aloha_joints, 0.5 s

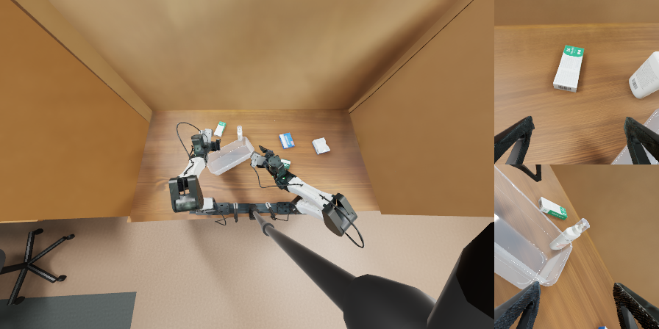R joints 41 70 29 22 9 -44, 307 -26 191, 81 48 -33, 55 -46 69, 64. L joints 6 89 44 8 16 6, 420 252 127, 80 -18 -58, -16 -98 8, 82. Camera -19 43 922, 32 -1 -95, -1 -100 0
[0.105, 1.550, 0.765, 0.148, 0.280, 0.110, 0.89, 0.713, 1.216, 0.502, 0.384, 0.156, -0.766, 0.69]

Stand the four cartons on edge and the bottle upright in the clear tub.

[0.095, 1.837, 1.072, -0.012, 0.287, 0.254, 0.88, 0.767, 1.493, 0.832, 0.268, -0.022, -1.152, 0.69]
